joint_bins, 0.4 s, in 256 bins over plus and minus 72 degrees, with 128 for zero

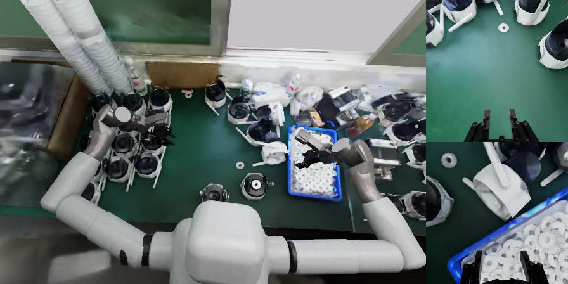R joints 135 86 -135 -106 32 48 64, 383 -369 174, 19 25 -95, 81 -59 1, 56. L joints -86 64 88 -85 -42 12 -76, 439 214 205, -2 -67 -74, -100 3 0, 28. Camera 30 34 1145, 40 0 -92, 4 -100 2

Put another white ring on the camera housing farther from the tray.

104 119 141 154 120 115 134 204 128 128 128 128 128 128 128 106
